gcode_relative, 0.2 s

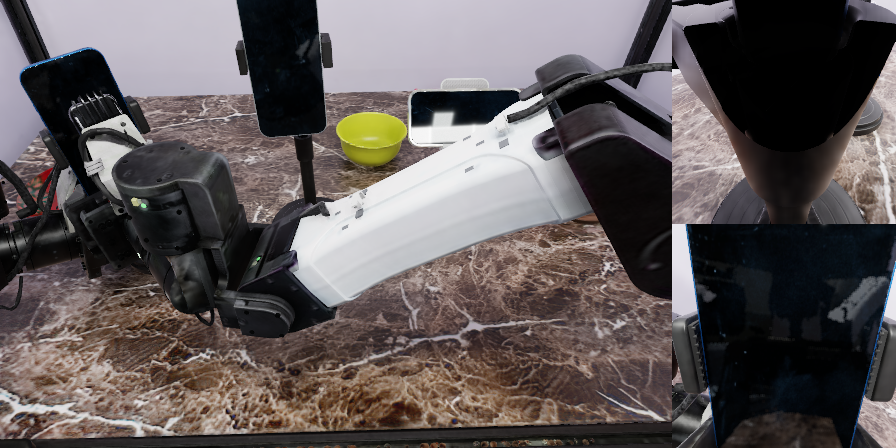R 238 245 158, 80 60 -3, 60 -79 10, 72. L 296 257 56, 55 -81 -19, -83 -56 -2, 16. Camera -157 32 435, 75 -1 -66, -2 -100 -1

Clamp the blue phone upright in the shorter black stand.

T1 G91 G1 X2.6 Y-3.0 Z-1.9 A1.5 B1.3 C0.0 S56.0
T2 G91 G1 X-0.5 Y-0.6 Z3.0 A0.2 B0.0 C0.0 S0.0
